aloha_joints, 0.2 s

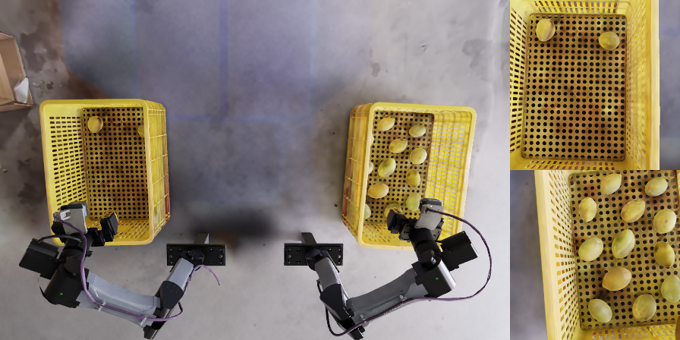R joints -56 88 98 -82 -21 -46, 223 -437 470, 46 -4 -89, -12 -99 -1, 79. L joints 58 91 109 -88 24 51, 227 444 505, 51 4 -86, 5 -100 -2, 93. Camera 489 -1 1500, -14 0 -99, 0 -100 0
[1.010, 1.597, 1.910, -1.534, 0.420, 0.885, 1.00, -0.978, 1.538, 1.710, -1.428, -0.368, -0.800, 0.85]

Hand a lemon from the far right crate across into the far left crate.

[1.010, 1.597, 1.910, -1.534, 0.420, 0.885, 1.00, -0.916, 1.566, 1.575, -1.196, -0.277, -0.617, 0.83]
